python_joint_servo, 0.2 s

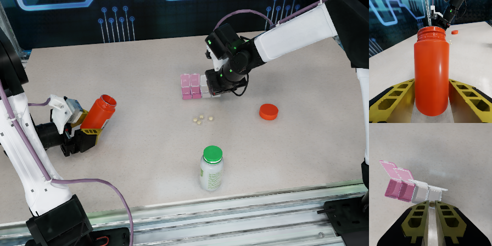R joints 35 116 73 -13 13 18, 421 -56 37, 57 13 -81, 22 -98 0, 9. L joints 29 108 40 -17 76 94, 305 285 52, 47 -84 -26, -88 -44 -16, 52. Camera -294 136 620, 71 -9 -70, -14 -99 -1
right.servo_j([0.605, 2.022, 1.279, -0.233, 0.228, 0.318])
right.gripper.move(0.009)
left.servo_j([0.498, 1.878, 0.702, -0.292, 1.320, 1.635])
left.gripper.move(0.052)

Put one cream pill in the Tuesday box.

right.servo_j([0.608, 2.016, 1.291, -0.212, 0.257, 0.322])
right.gripper.move(0.003)
left.gripper.move(0.036)
